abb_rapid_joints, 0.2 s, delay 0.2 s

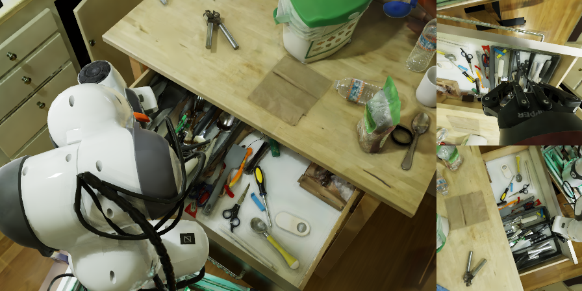R joints 24 -18 7 -165 -13 151 50, 321 175 19, 14 -8 -99, 14 99 -6, 21. Camera -185 -219 1032, 48 17 -86, 33 -94 0
MoveAbsJ [24.5,-18.3,7.3,-165.1,-13.2,150.6,49.8], vmax, fine, tool0;
g_MoveTo 21.4;

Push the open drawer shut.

MoveAbsJ [33.4,-14.2,20.8,-158.1,-9.8,143.8,63.2], vmax, fine, tool0;
g_MoveTo 7.4;
